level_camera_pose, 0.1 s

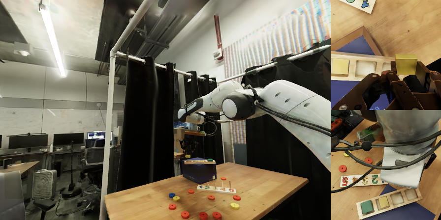R 150 185 981, -16 99 6, -99 -16 -2, 31. Camera 381, 1 -14 99, 100 5 0
R538546495484599506401484498031

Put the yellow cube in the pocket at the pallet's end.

R539546502484598509402484509000
